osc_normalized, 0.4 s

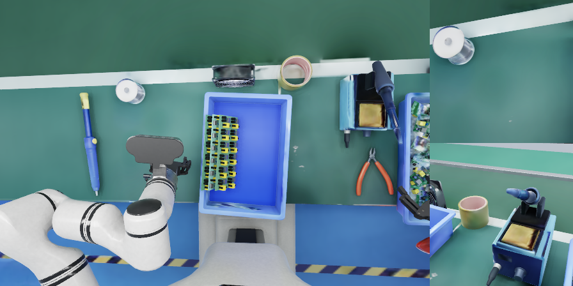R 227 -411 169, 73 32 -60, 38 -92 -2, 62. L 295 181 192, 21 16 -96, -9 -98 -18, 61. Camera 355 -11 865, -2 12 -99, -2 -99 -12

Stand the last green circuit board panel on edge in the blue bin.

[0.000, 0.000, 0.000, 0.000, 0.000, 0.000, -1.00, 0.003, -0.004, 0.002, -0.002, -0.003, 0.000, -1.00]
